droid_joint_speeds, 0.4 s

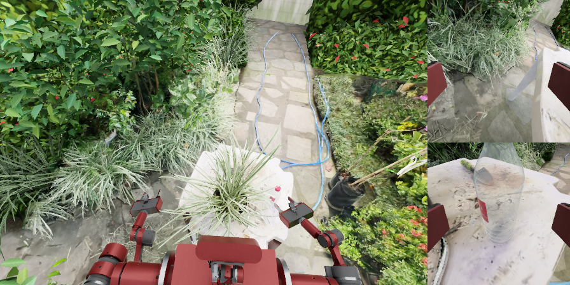R joints 96 -51 -94 -114 54 48 -10, 452 -338 137, 80 43 -41, 46 -89 -1, 92. L joints -67 -97 105 -142 20 52 -23, 460 424 136, 93 1 -38, 12 -95 27, 92. Camera -84 27 1285, 64 4 -77, 6 -100 0

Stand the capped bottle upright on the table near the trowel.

[0.34, -0.26, -0.19, 0.31, -0.15, 0.06, -0.08, 0.01, 0.00, 0.00, 0.00, 0.00, 0.00, 0.00, 0.00, 0.00]
